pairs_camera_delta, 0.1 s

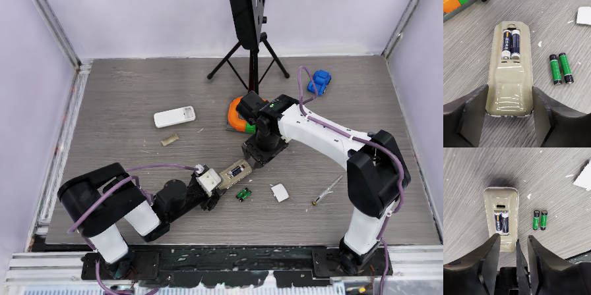R 89 36 961, 1 35 94, 63 72 -28, 31. L -7 103 991, 75 -42 52, 61 74 -28, 49. Camera 958, -3 -49 -87

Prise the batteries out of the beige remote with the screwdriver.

R: position x=-26 y=+1 z=+0 rotation rx=-5.1 ry=-6.2 rz=+2.5 grip=+1 | L: rotation rx=+0.1 ry=+0.1 rz=-0.1 grip=-19
